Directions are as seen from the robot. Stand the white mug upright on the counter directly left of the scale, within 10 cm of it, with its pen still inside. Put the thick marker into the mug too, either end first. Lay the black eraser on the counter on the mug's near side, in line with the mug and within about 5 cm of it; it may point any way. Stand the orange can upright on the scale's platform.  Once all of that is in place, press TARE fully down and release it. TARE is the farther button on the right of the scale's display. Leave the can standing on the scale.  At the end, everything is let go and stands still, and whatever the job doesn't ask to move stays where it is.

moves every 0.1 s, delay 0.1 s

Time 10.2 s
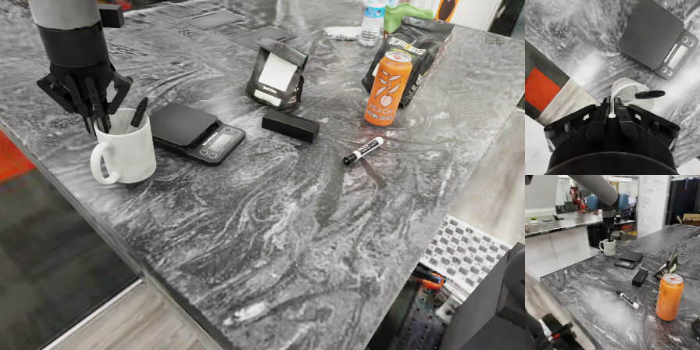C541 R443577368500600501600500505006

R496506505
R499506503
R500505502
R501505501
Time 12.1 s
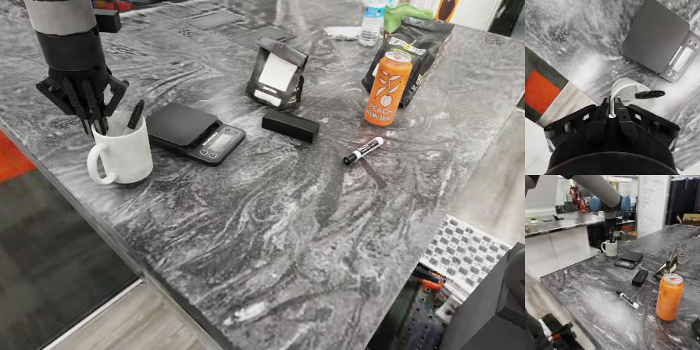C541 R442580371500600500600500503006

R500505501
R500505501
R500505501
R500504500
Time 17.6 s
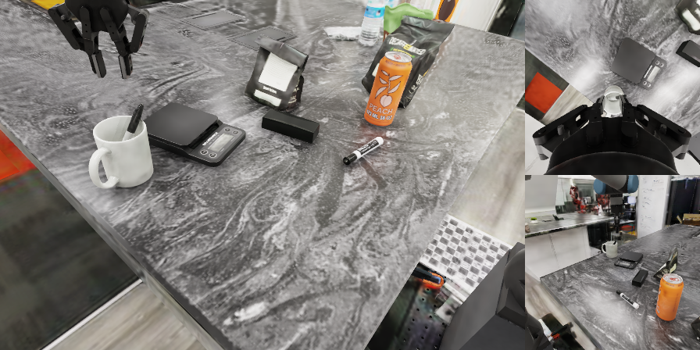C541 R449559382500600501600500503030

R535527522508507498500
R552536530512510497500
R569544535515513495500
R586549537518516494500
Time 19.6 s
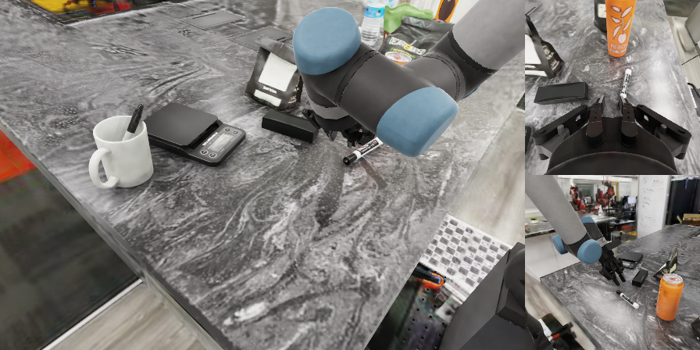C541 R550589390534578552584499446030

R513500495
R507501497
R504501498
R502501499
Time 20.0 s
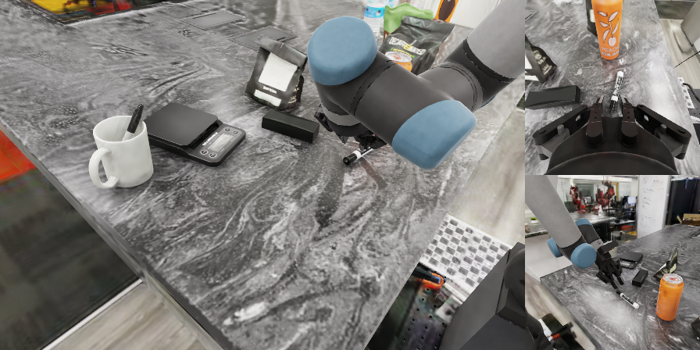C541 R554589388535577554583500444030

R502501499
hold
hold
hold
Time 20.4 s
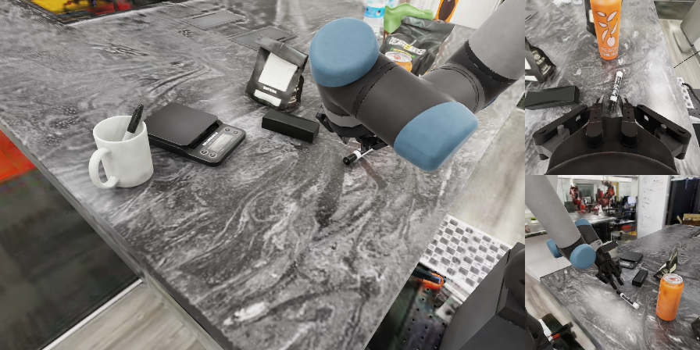C541 R555589388536576554583500444030

hold
hold
R499503500500508500512
R499506499500515500512
R498507500500516500512
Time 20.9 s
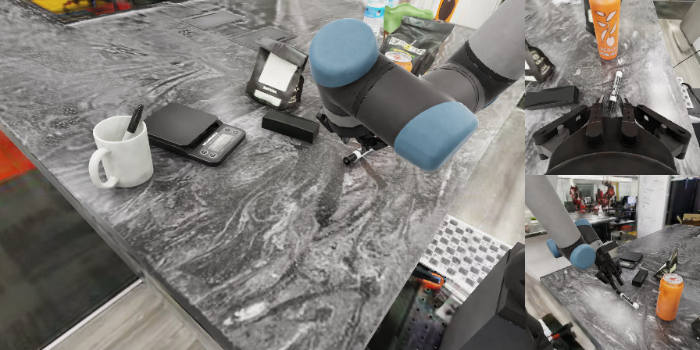C541 R555590388537577553582500443030

R498508500500515500512
R499508500500512500500
R499508500500510500500
R499508500500508500500
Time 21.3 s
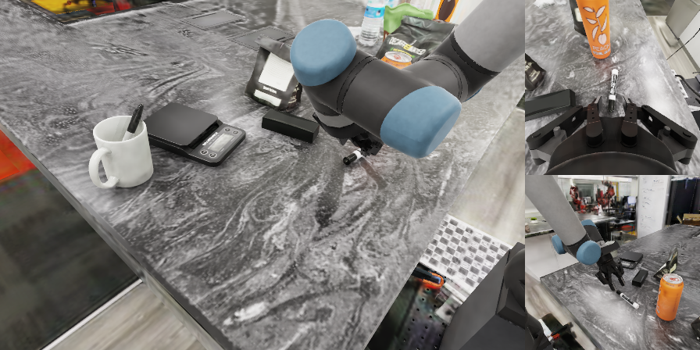C541 R555591388543577548574500433042

R499508500500507500500
R499508501500507500500
R499506501500505500500
R499506501500503500500
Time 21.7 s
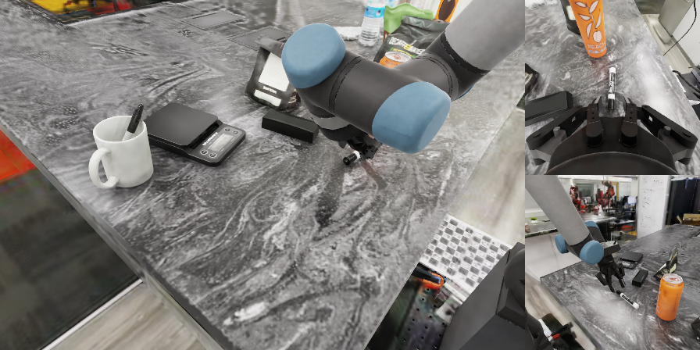C541 R555593388546577545570500428042

R499505501
R499505501
R500504501
R500504502
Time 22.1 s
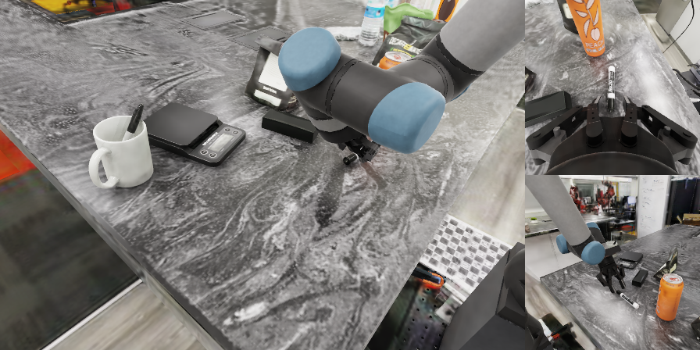C541 R555595388547577544568500427042

R500504502
R500504501
R500505501
R500505500
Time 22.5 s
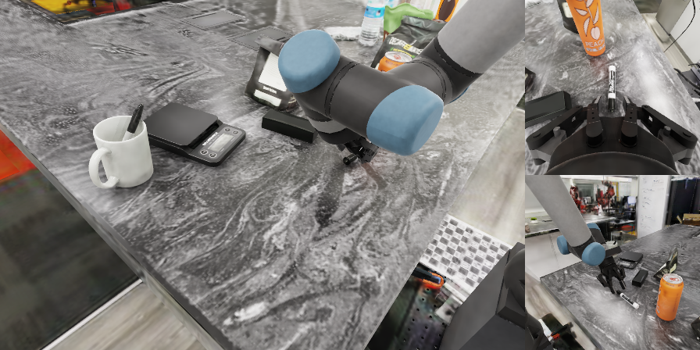C541 R555595388547577544568500427042

R501505500
R501505500
R501505501
R501505501
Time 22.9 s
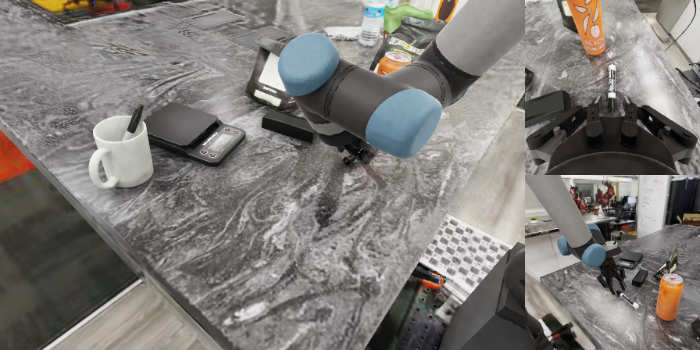C541 R555597388547577544568500427042

R501504501
R501503500
hold
hold
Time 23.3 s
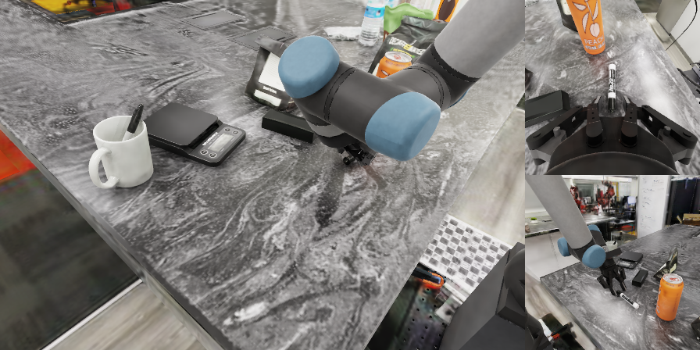C541 R555597389547577544568500427042

hold
hold
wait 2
R500499500500500500460
R499499500500500500460
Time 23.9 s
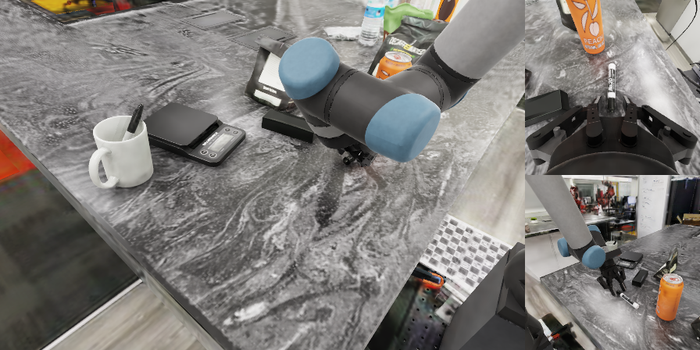C541 R555598388547577544568500427042

R499499500500500500460
hold
R499499501500500500473
R499499501500500500485
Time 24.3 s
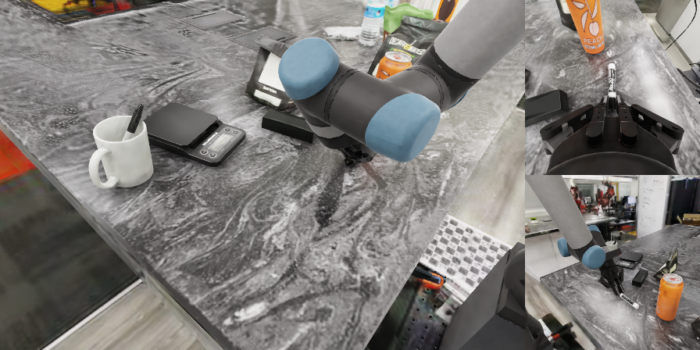C541 R555598388547577544568500427015

R499499501500500500485
R499499501500500500485
hold
hold
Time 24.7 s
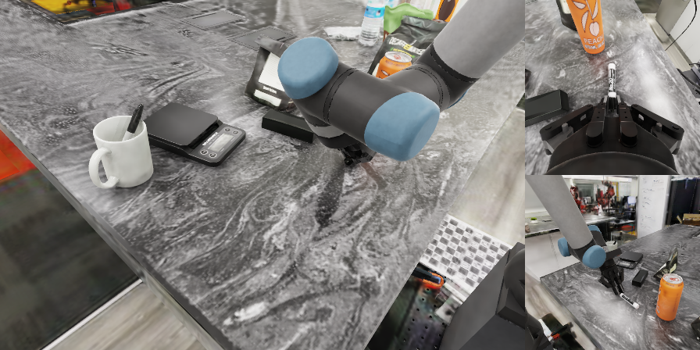C541 R555598389547577543568500427015

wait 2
R500494500
R500488499
R500486499
R500482499
R500480500
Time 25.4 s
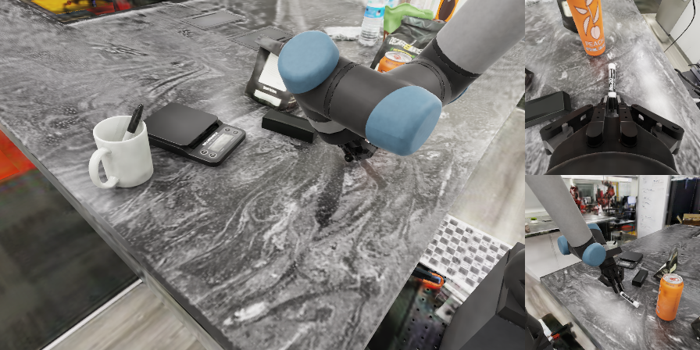C541 R555595389547577544568500427015

R500481500
R500479500
R500479500
R500480500
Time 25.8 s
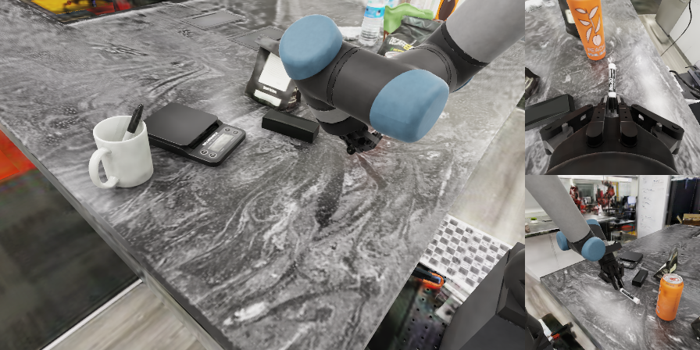C541 R555591389547577544568500427015

R500479500
R500479500
R501480500
R501480500
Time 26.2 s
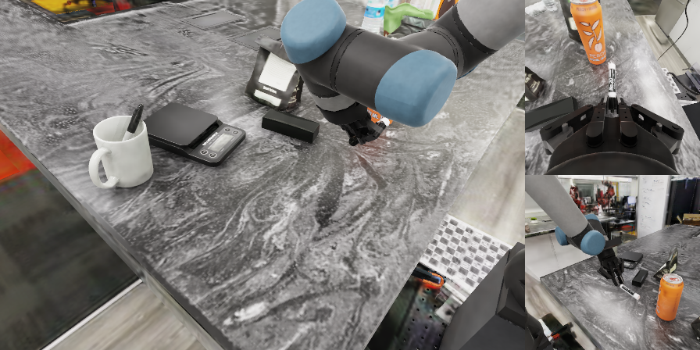C541 R555586389547577544568500427015

R501479500
R500480500
R500479500
R500478500
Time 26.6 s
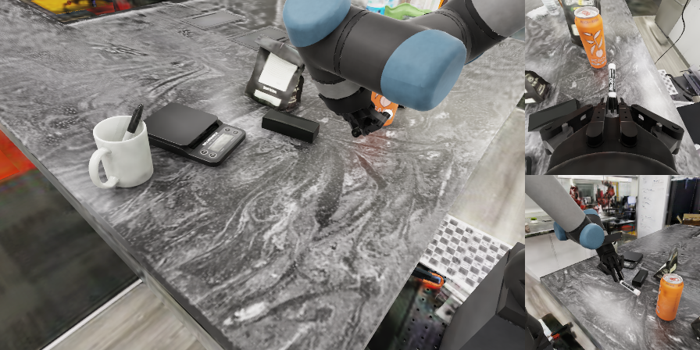C541 R555581389547577544568500427015

R500480500
R500486500
R500491500
R500495500
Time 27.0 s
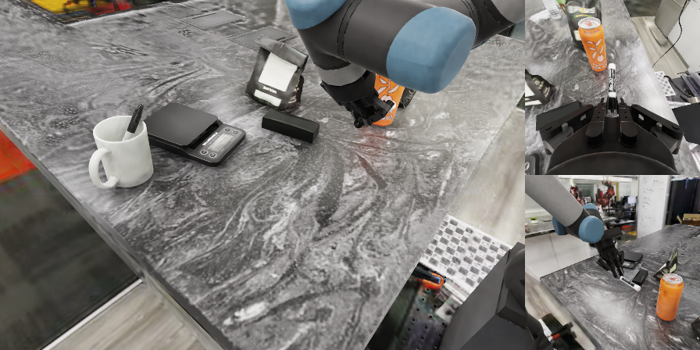C541 R555576389547577544568500427015

R500498500
hold
hold
hold
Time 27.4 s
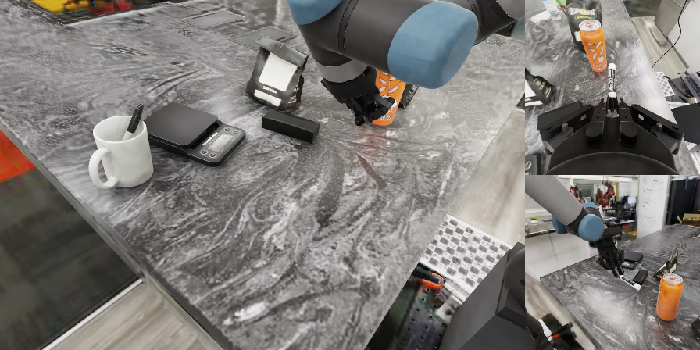C541 R555575389547577544568500427015

R497501500499500500490
R487502501495498501490
R471504502489495502490
R452506502481492504490
R432507500474488506490
R415505496467485508490
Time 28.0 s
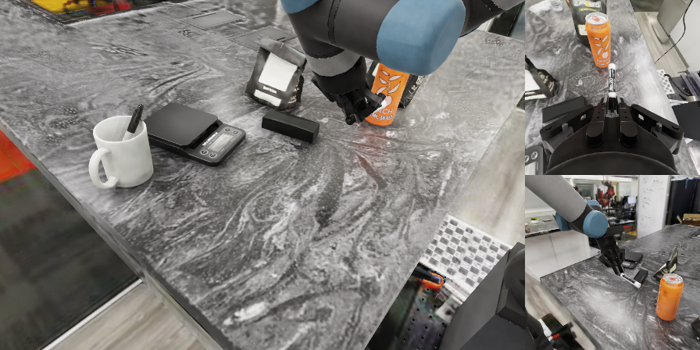C541 R549575389544581539570496429015

R399501490461482510490
R387494483457480512490
R379486476453479515490
R374475468452478517490
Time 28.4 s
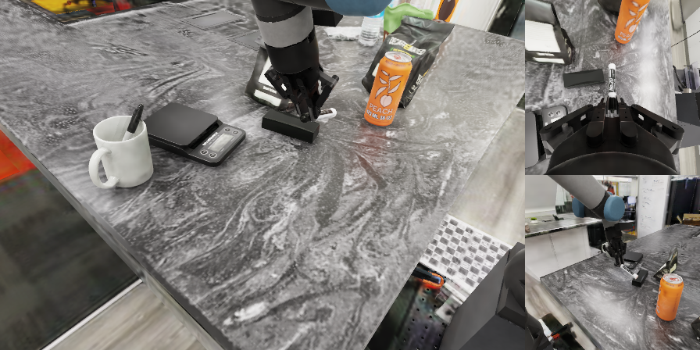C541 R526576388533593518580483443015

R403478473463484514490
R402470468463484515490
R402462463463485517490
R397452458461485520490
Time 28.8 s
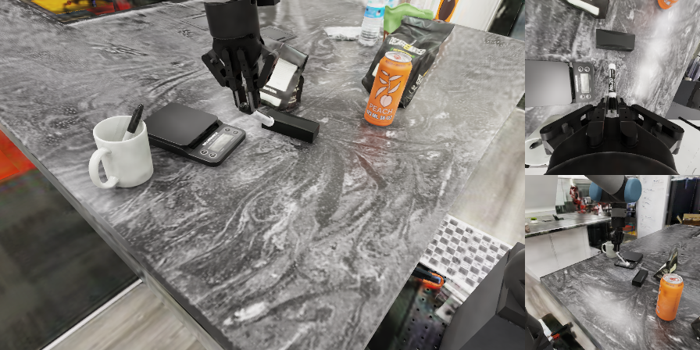C541 R500570382519598489590478464015

R395444455460486522490
R400439455462487522490
R409439458465489522490
R421443463470492520490
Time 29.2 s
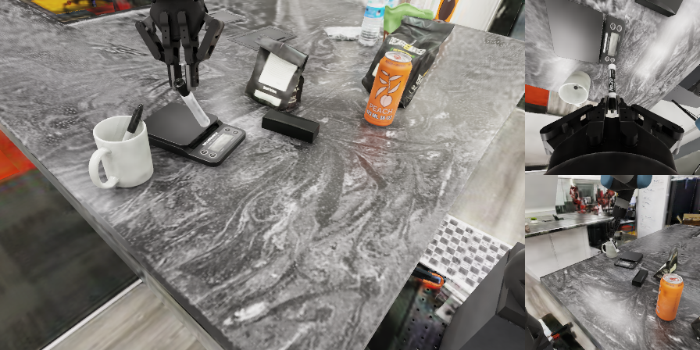C541 R475557373505592460597486481015

R437452470476494516490
R454464478483496512490
R470478486489498508490
R483489492493499504490
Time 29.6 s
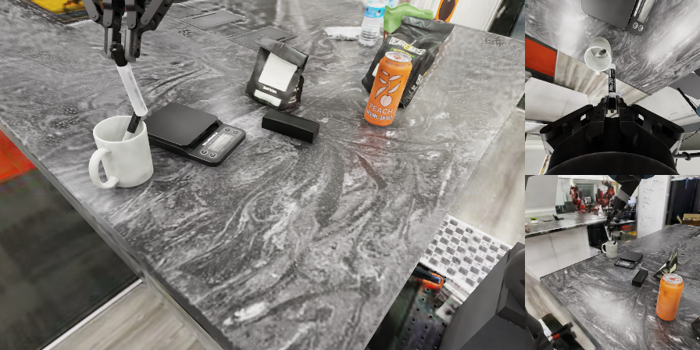C541 R459544365495582442599497488015

R491496496496499502490
R495500498
R497502499
R498503499
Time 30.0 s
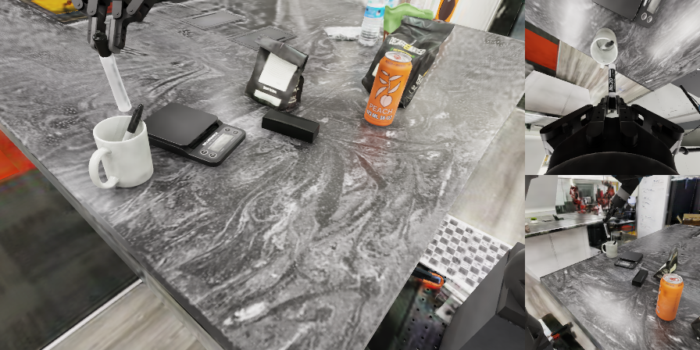C541 R456541364494579439599500489015

R499503500
R499502500
hold
hold
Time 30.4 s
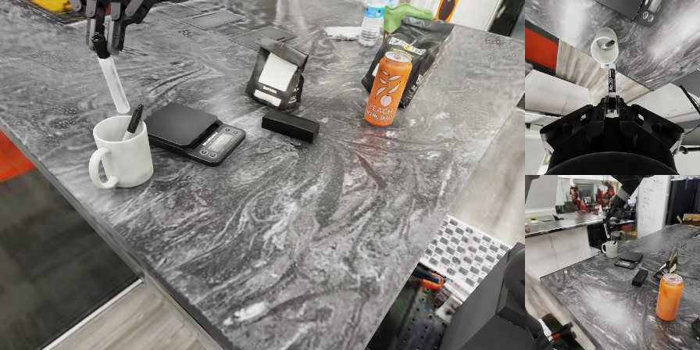C541 R455542364494579439599500490015

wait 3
R500506498
R500511497
R500513496
R500517498
R500519500
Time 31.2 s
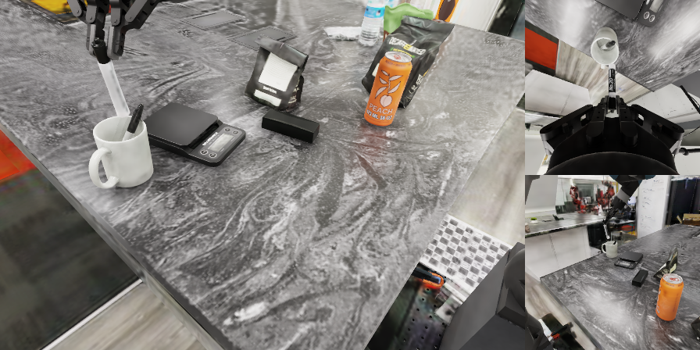C541 R455544364494579439599500490015

R500518501
R501520502
R501522503
R501520504
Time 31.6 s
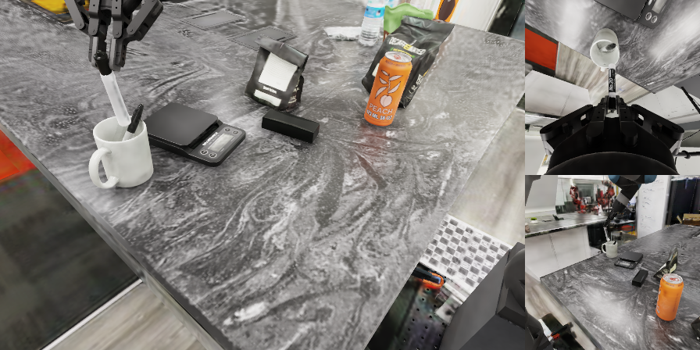C541 R455548364494579439599500490015

R502521505
R502522505
R502520505
R502521505
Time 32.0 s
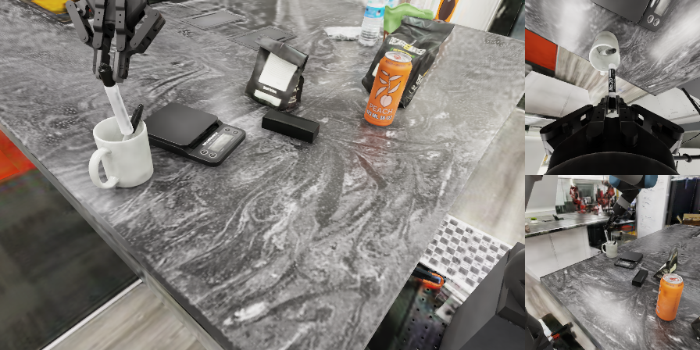C541 R455552364494579439599500490015

R502522505
R502520505
R502521505
R502521505
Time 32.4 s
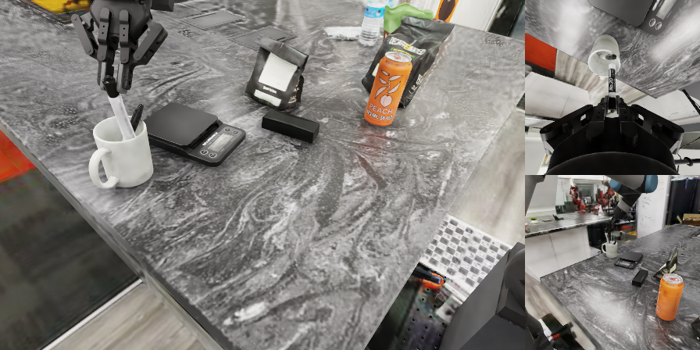C541 R455557365494579439599500490015

R502520505
R502520505
R502519505
R502518505
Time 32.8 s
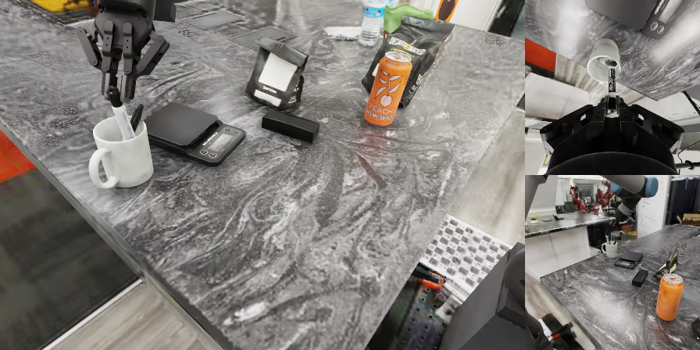C541 R455561366494579439599500490015

R502516504
R502515504
R502514504
R502513503
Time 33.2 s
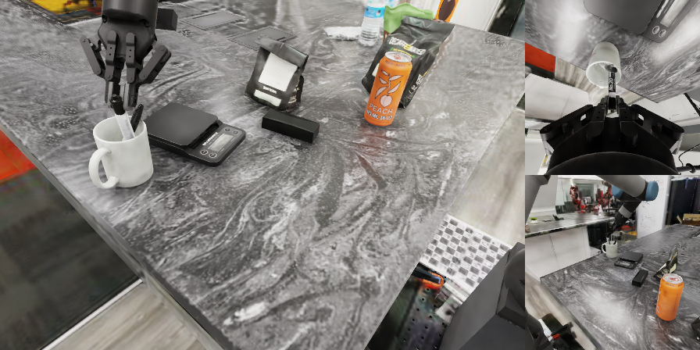C541 R455565367494579439599500490015

R502513503
R502512503
R502511503
R502509503
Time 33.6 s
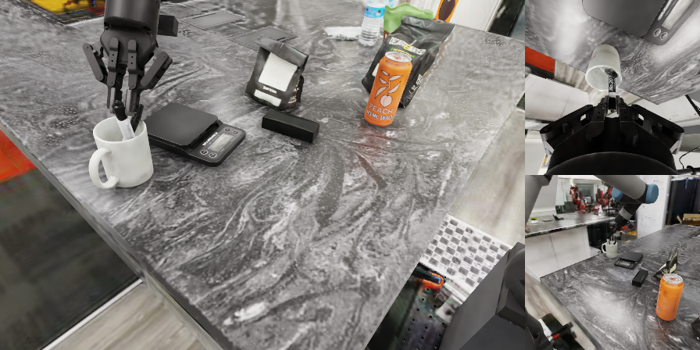C541 R455567367494579439599500490015

R502508503
R502508502
R502507502
R502507502
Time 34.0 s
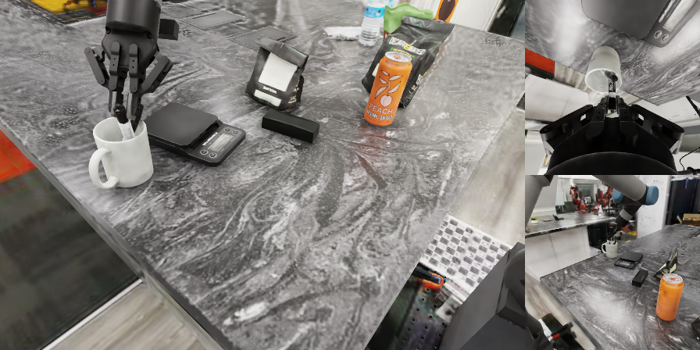C541 R455569368494579439599500490015

R502507502
R502507502
R502507502
R502506502
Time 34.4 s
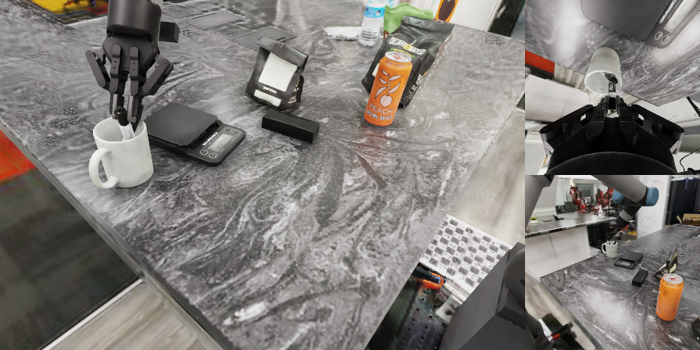C541 R455570368494579439599500490015

R502506502
R502506502
R502506502
R502506502
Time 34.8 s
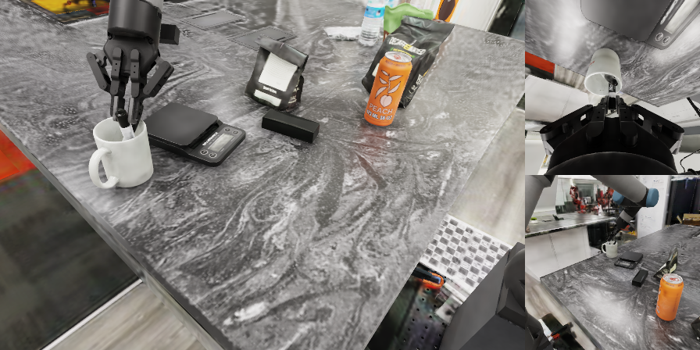C541 R455571368494579439599500490015

R502507502
R502506502
R502505502
R502504501
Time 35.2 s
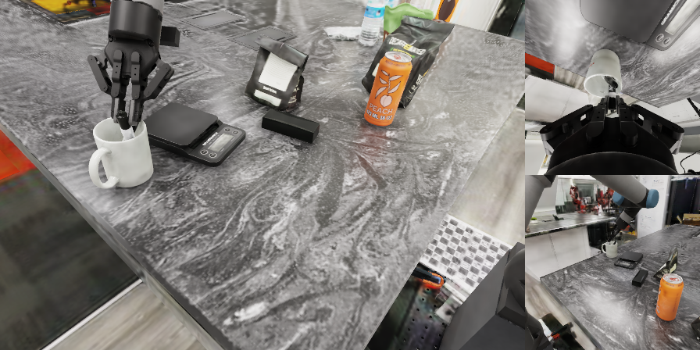C541 R455572368494579439599500490015

R502503501
R502502501
R502501501
hold
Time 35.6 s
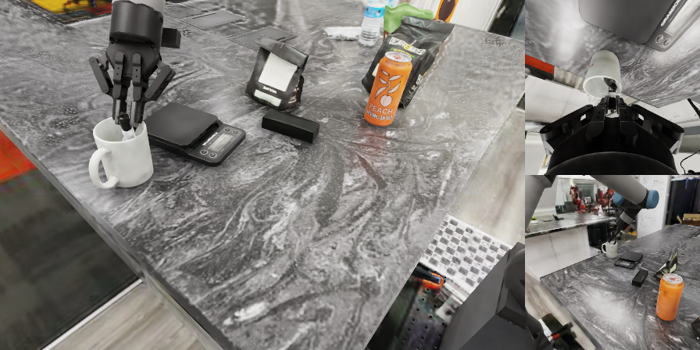C541 R456573369494579439599500490015

hold
hold
hold
hold
R499499499500500500527
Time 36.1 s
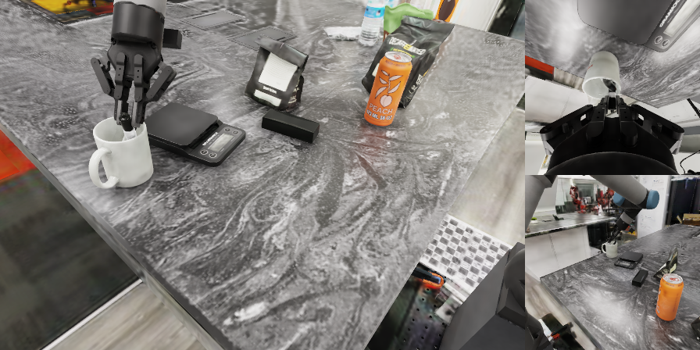C541 R456573369494579439599500490015

R499499499500500500527
R499499499500500500527
R499499500500500500527
R499493500500500500517
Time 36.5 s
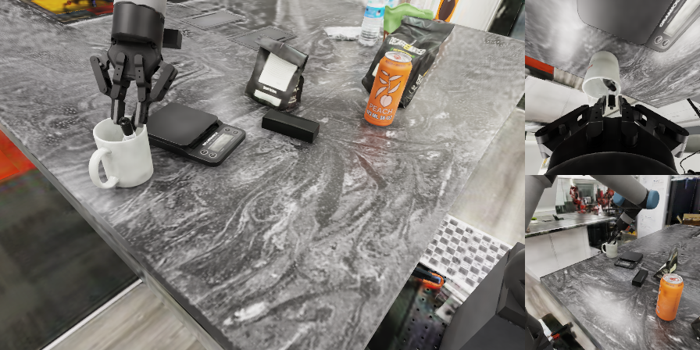C541 R456573369494579438599500490033

R499487500
R499485500
R499480500
R499477500
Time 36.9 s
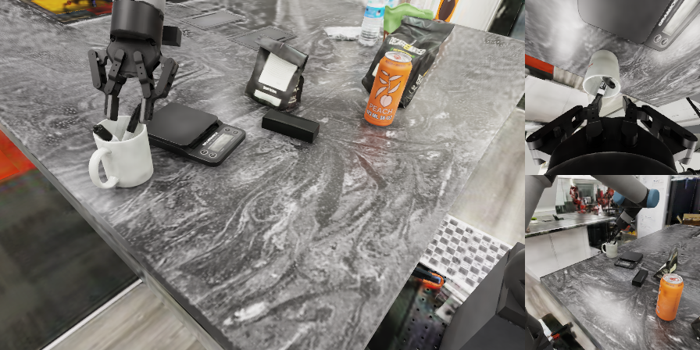C541 R456571369494578438599499490042

R499478500
R500476500
R500475500
R500477500
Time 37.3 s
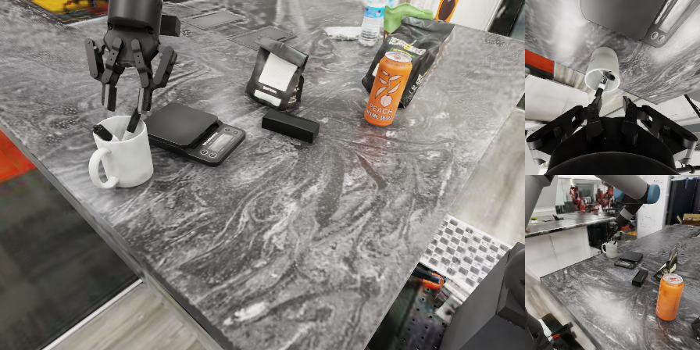C541 R456567369494578438599499490042

R499475500
R499475500
R499476500
R499475500
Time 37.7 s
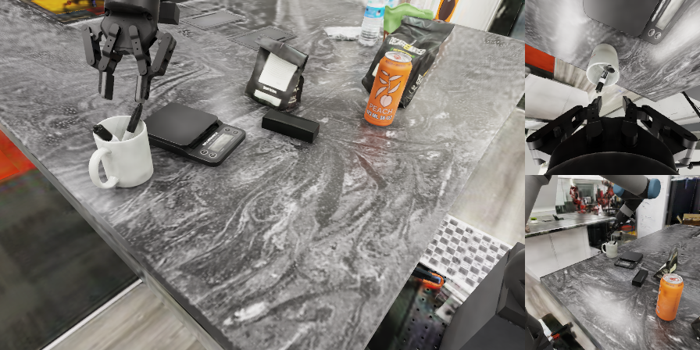C541 R456562369494578438599499490042

R499474500
R500476500
R500481500
R500487500
